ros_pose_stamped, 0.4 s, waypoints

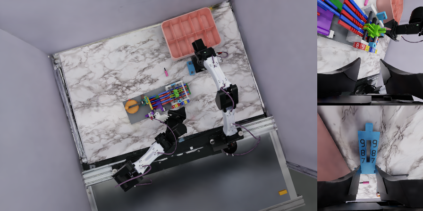R 461 -253 34, 0 -13 -99, -100 -2 1, 44. L 233 -70 129, 77 -34 -54, 33 -52 79, 57. Camera 228 49 1462, 5 -1 -100, -29 -96 0
right_pose: {position: {x: 0.4614, y: -0.2532, z: 0.0337}, orientation: {x: 0.714, y: -0.697, z: 0.042, w: 0.046}}
right_gripper: {position: 0.0439}
left_pose: {position: {x: 0.2331, y: -0.0698, z: 0.1290}, orientation: {x: 0.808, y: 0.343, z: 0.326, w: 0.351}}
left_gripper: {position: 0.0574}

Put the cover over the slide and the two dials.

right_pose: {position: {x: 0.4622, y: -0.2530, z: 0.0694}, orientation: {x: 0.714, y: -0.697, z: 0.045, w: 0.044}}
right_gripper: {position: 0.0000}
left_pose: {position: {x: 0.2331, y: -0.0696, z: 0.1287}, orientation: {x: 0.808, y: 0.343, z: 0.326, w: 0.351}}
left_gripper: {position: 0.0570}
